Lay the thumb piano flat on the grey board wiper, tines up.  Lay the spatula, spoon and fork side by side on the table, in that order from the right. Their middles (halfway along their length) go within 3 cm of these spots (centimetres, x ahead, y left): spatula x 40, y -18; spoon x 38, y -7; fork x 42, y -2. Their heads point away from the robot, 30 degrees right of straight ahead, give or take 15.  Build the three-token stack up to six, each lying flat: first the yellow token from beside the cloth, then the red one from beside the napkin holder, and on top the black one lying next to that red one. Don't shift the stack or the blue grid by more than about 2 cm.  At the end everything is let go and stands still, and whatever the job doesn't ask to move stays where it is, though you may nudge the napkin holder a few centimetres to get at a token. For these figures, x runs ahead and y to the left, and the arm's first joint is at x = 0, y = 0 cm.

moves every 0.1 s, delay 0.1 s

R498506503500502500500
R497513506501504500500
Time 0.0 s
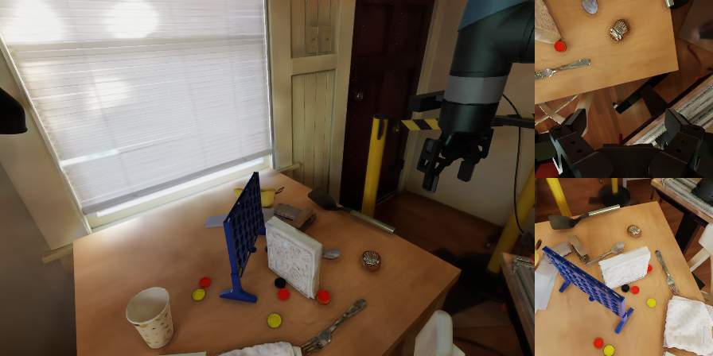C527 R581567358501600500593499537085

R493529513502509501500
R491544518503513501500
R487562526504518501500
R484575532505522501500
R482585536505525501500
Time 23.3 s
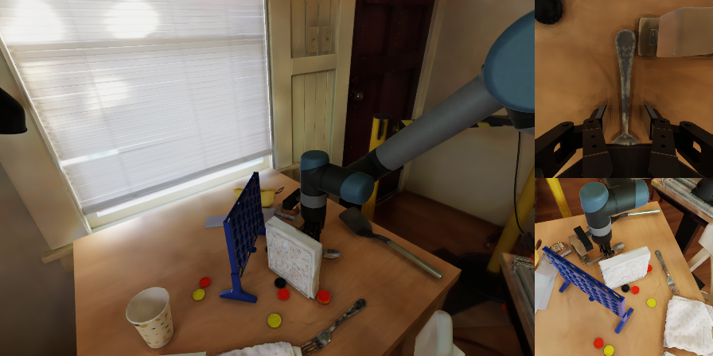C527 R526645408500600500559500581040

hold
R500500500500500500475
R500500500500500500490
R500500500500500500491
R500500500500500500491
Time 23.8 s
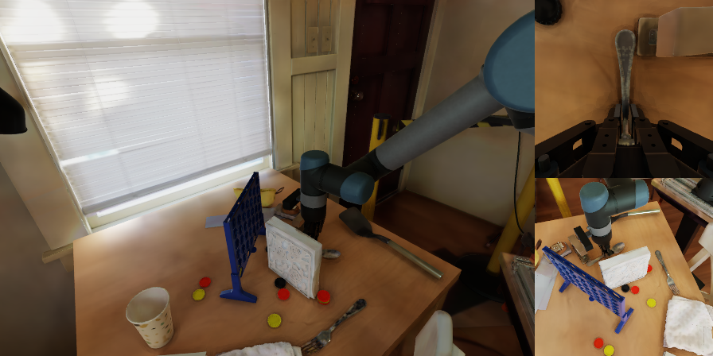C527 R526645408500600500560500580009

R499491498500499500491
R498482496
R503475492500489500491
R508470488501480501491
R517473484501465501491
R526479481501454501491
R533484478500445500491
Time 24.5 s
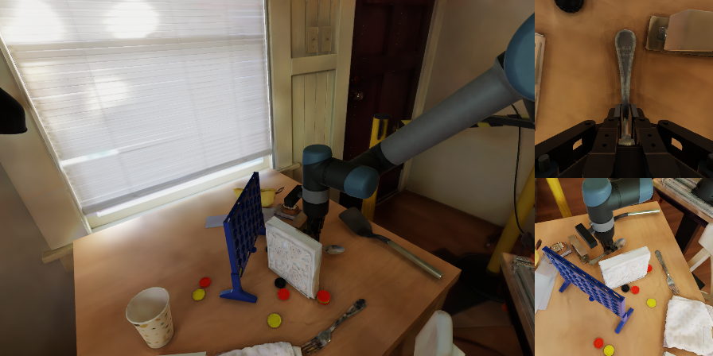C527 R528640405500600500547500588009

R538488478500439500491
R540490477500436500491
R542491477500435500491
R542492477501434501491
R542492478501434501491
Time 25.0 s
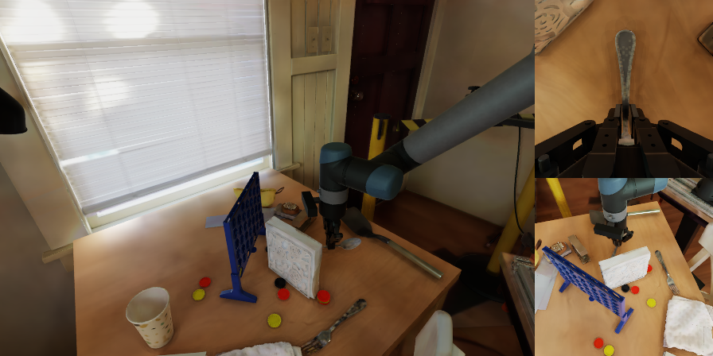C527 R539637398501600499486501599009

R543493478501434501491
R543494478501434501491
R543496478500434500491
R543497479500434500491
R543498479500434500491
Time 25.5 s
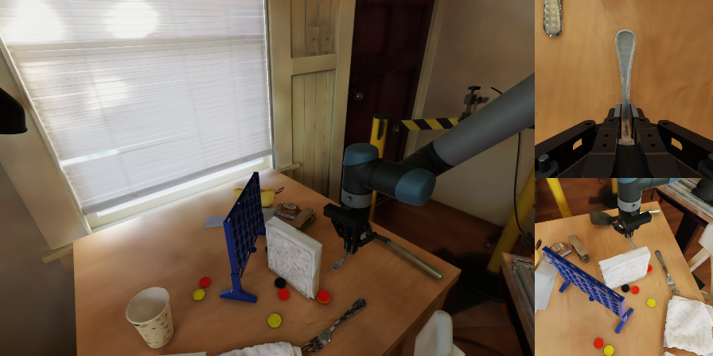C527 R551636392500600500430500572009

R543499479500434501491
R543499480500434501491
R543499480501434501491
R541500481501436501491
R540501481501437501491
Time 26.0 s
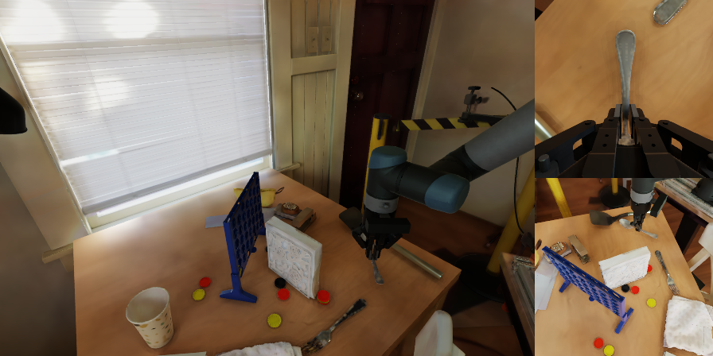C527 R565636384500600500400500503009

R534506484501446500491
R529510487500454500491
R520516491500468500491
R514520494500479500491
R508519497500488501491
